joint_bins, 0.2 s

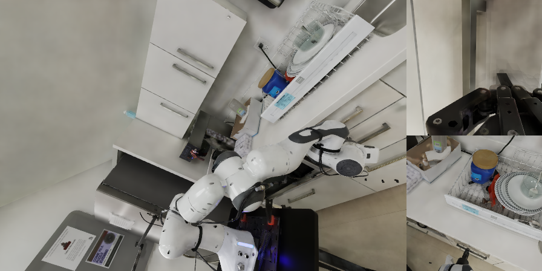R joints -61 93 30 -71 72 153 -64, 602 -304 -239, 78 29 -56, 54 16 83, 0. Camera -13 -764 542, 50 85 -15, 31 -34 -89

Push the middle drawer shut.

130 127 124 128 134 125 127 0
